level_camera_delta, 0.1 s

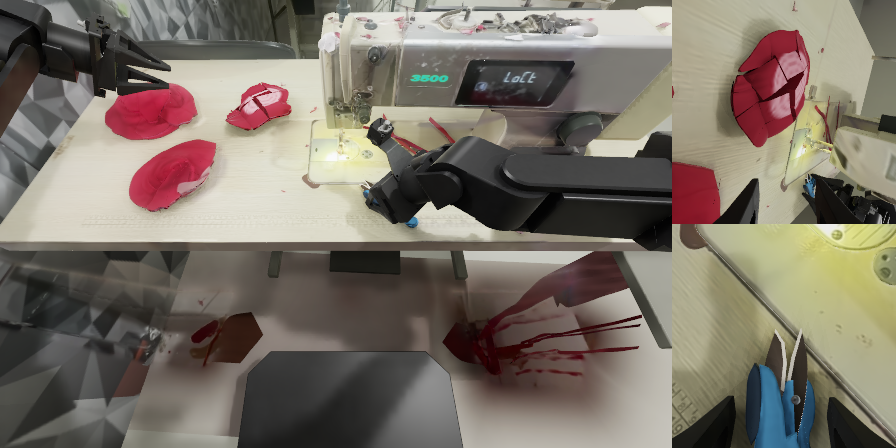R 74 385 282, -41 82 39, 70 1 72, 49. L -307 275 462, 80 53 29, 50 -85 18, 29. Base. Camera 399, -1 86 50, 100 1 0

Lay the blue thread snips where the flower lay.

R500501502501500500465 L500500500500500500501
